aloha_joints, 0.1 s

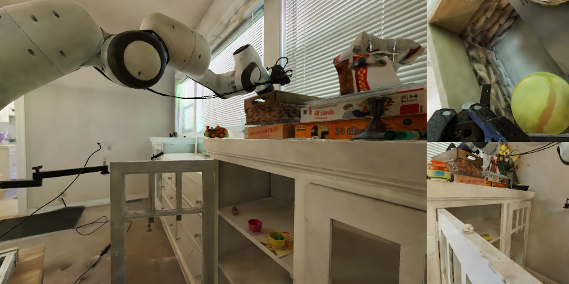R joints -11 52 20 -45 -16 151 -120, 960 -21 518, 81 6 -58, -46 -53 -71, 72. Camera 192 -462 394, 64 77 -3, 77 -64 0
[-0.194, 0.905, 0.351, -0.794, -0.285, 2.638, -2.095, 0.81]

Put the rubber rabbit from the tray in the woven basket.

[-0.207, 0.825, 0.359, -0.841, -0.279, 2.600, -2.088, 0.81]
